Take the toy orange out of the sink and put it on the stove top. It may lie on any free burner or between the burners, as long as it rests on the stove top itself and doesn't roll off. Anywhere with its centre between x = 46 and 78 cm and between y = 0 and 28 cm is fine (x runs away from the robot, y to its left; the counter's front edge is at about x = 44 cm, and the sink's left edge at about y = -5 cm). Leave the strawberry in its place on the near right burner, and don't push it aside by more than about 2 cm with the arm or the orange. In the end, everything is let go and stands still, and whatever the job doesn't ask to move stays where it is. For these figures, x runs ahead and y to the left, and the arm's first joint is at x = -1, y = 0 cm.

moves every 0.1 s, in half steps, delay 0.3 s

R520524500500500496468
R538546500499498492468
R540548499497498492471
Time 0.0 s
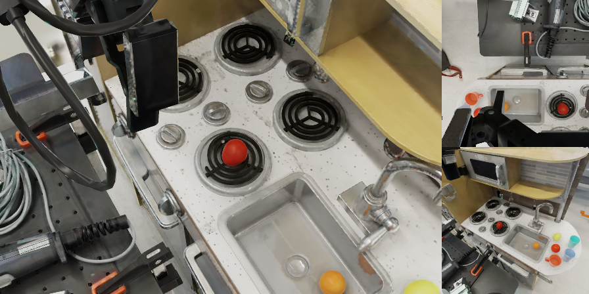C559 R480588316490598482447510584088e379493283

R550562494497500492481
R558568493497500490490
R565576491497502488500
R551558490495502491500
R551560492495502491500
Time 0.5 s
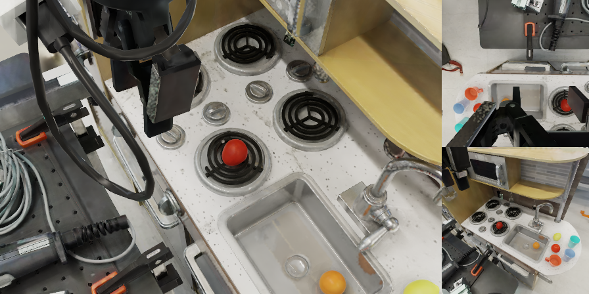C559 R484594317492598482446511583056e383493284

R556562494497502490500
R566570495497502488500
R551556492497502490500
R553560492495502491500
R560562493497502490500
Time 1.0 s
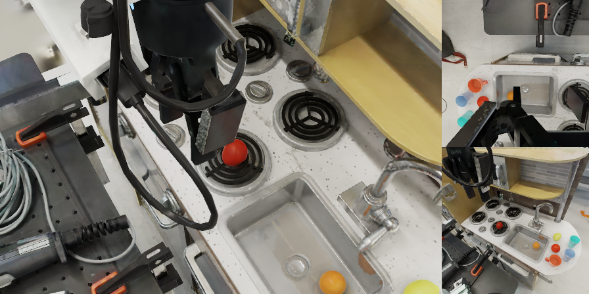C559 R493605317497598481446514583055e392492289

R568568494497502488500
R556554494497502490500
R560558495495502491500
R564562497495502491500
R572570498497502488500
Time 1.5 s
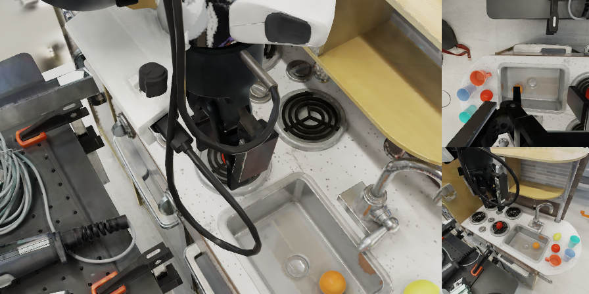C559 R502619316502598480446518582055e404494293

R558556495497502490500
R560560495497502490500
R564564495497502490500
R570572496497502488500
R558556495497502490500
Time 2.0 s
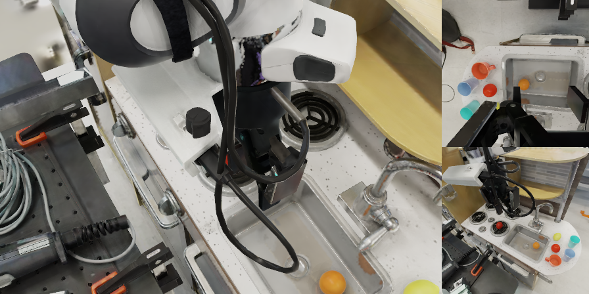C559 R510630316507597479447521582055e415497298

R558562495497502490500
R562566497497500490500
R568574498497500488500
R556560498497500490500
R556566498497502490500
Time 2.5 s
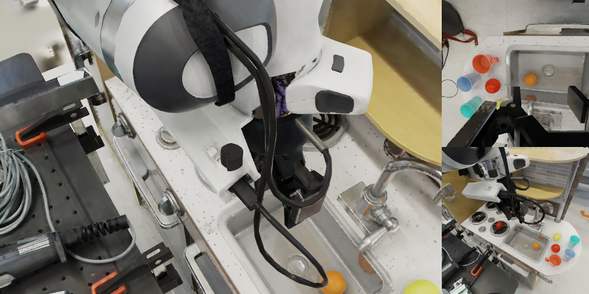C559 R518641316511597478448525582055e426503302

R558570499497502488500
R564576501497500488500
R553560502497500490500
R553566502497500490500
R557570502497500488500
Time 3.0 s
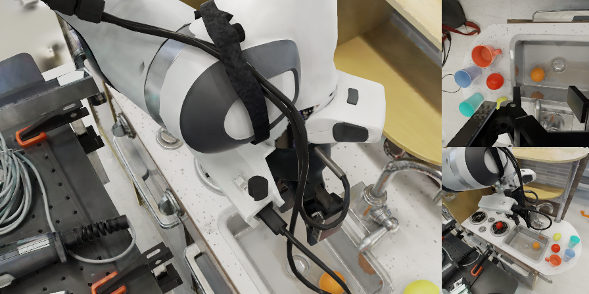C559 R526653316515596477448528581055e437510306

R561578503496500486500
R551562502497500488500
R551568502497500488500
R553574502497500488500
R557582502496500486500
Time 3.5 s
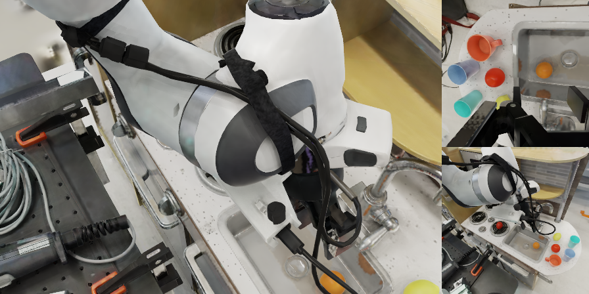C559 R533666316519595476449531581055e446520311

R546564501497500490500
R546572501497498488500
R547576503499498488500
R548582501498498486500
R540566501497500488500
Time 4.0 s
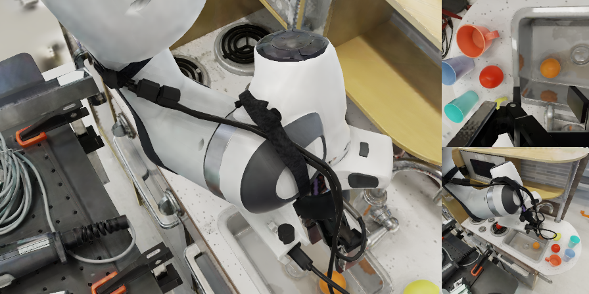C559 R539679316523594475451534580055e453532317

R536564502497498488500
R533558504497498488500
R531552505497498488500
R528544503499498488500
R524538501499500490500
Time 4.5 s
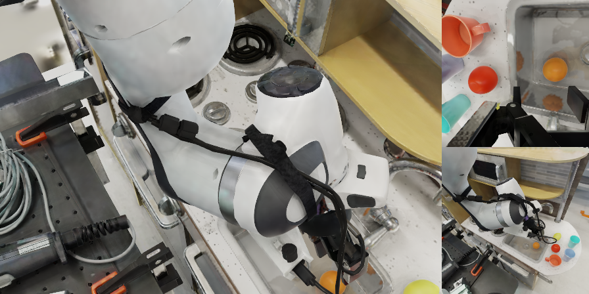C559 R544692316528592474452537579055e457544322

R520530500499500492500
R518526500
R518520502
R516516502
R514514502
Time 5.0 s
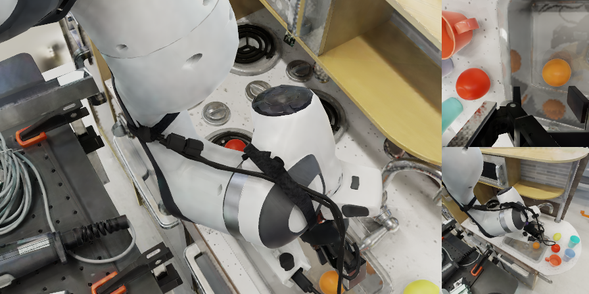C559 R546700316531591473453539579055e459553325

R512516501
R512514501
R510512501
R510506501
R510502501
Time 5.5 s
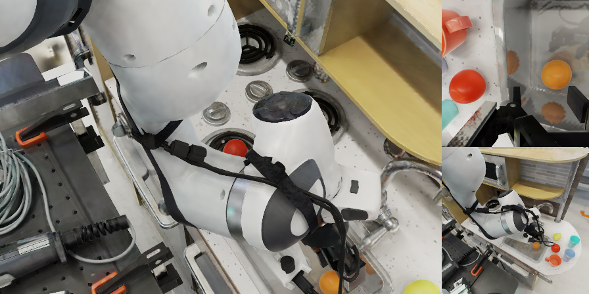C559 R547703316531591473453540578055e459556326

R510500499
R510498499
R508500499
R504500502
hold
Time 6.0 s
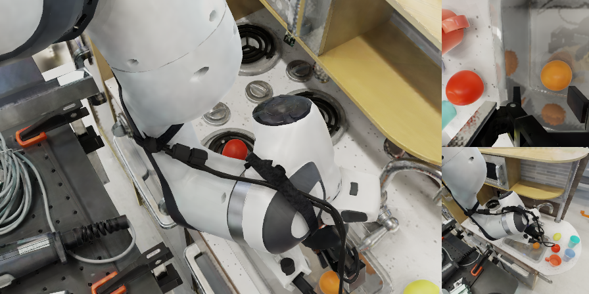C559 R547704316532591473453540579055e460558326

hold
hold
hold
hold
hold
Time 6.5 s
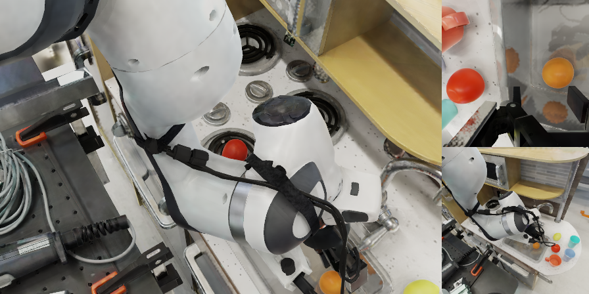C559 R548704316533590473454540579055e460559327

hold
R498520504
R499538510
R499538510
R501546510
R503546510
R503544508
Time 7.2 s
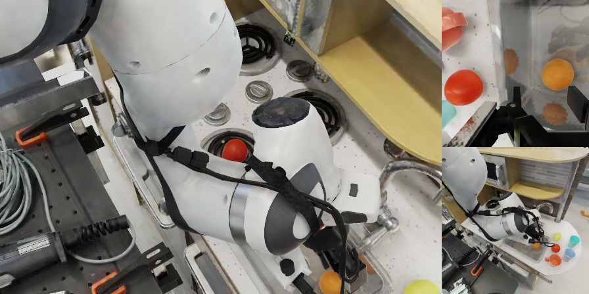C559 R548706316533590473454541579055e460560327

R503538508
R503534506
R505528506
R505526506
R504522504
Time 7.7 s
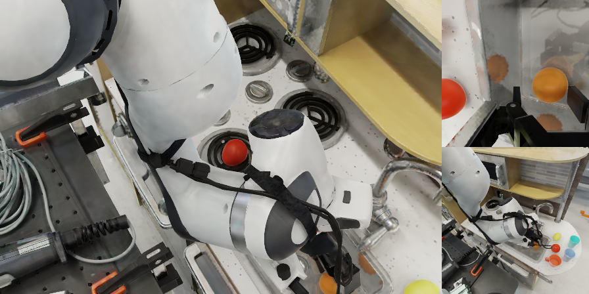C559 R547713317533590472453541578055e460566328

R504520504
R504520502
R504514502
R502510500
R502506500
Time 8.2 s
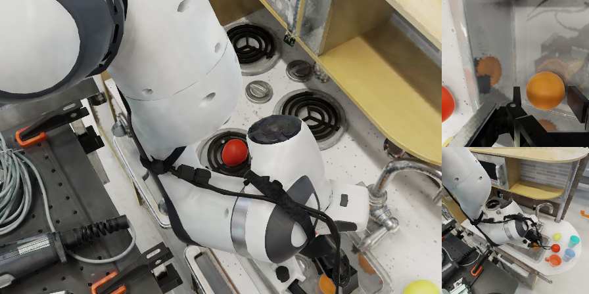C559 R548717318534590472453541578055e460570328

R502504498
R502504498
R502504498
R502504500502502502460
R500504500502500502460
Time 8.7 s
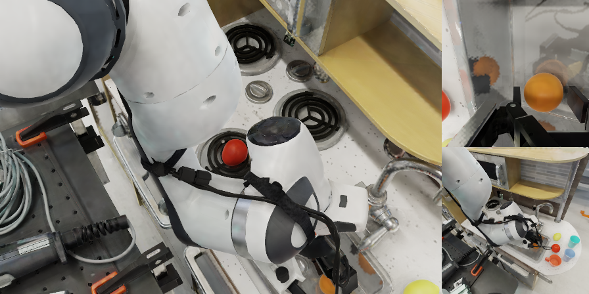C559 R548718318534590472453542578055e461571328

R500502502500498502460
R498502502500498502460
R496502502500498502460
R496502502500498502460
R496502502500498502460
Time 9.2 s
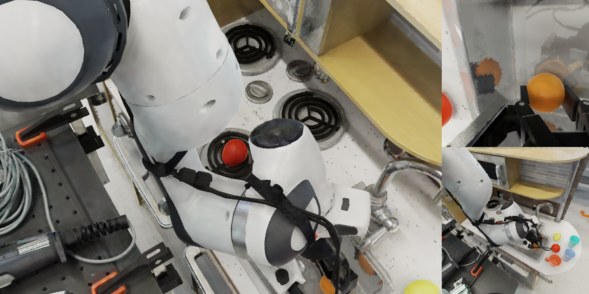C559 R548718317533590473455541579041e461572327

R496502502
R496502502
R496502502
R496502502
R496502502
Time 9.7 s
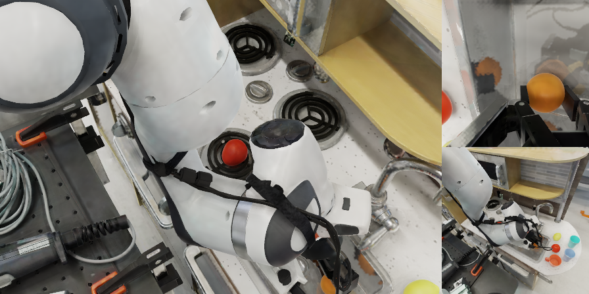C559 R549718317533590473453541578041e461571327

R494502503
R494502503
R494502503
R494502503
R494502503
R494502503
R494502503
R494478503
R492456503
R483414510
R473376513
R448348524503502508490
R426336537506502513490
R424372525504502514490
R403384533504502516490
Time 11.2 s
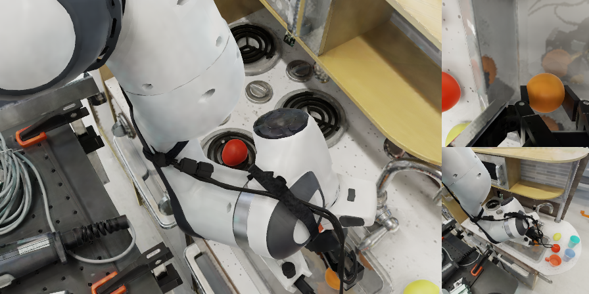C559 R550711320534590475453540579041e460566327

R390394541504502520490
R385410547504502520490
R387420549504502520490
R392428544504502518490
R414446522502504514490
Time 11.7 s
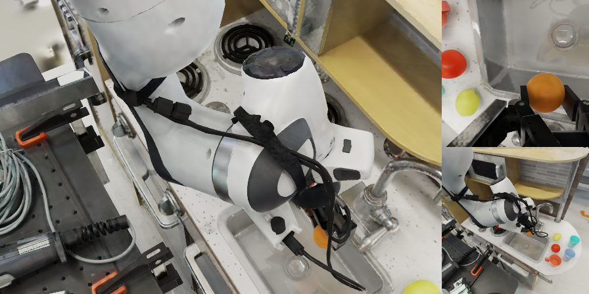C559 R541692330529594480451532581041e455545326

R418454523501504512490
R419462527501504512490
R412464538504504514490
R427468526501504512490
R427468530501502512490
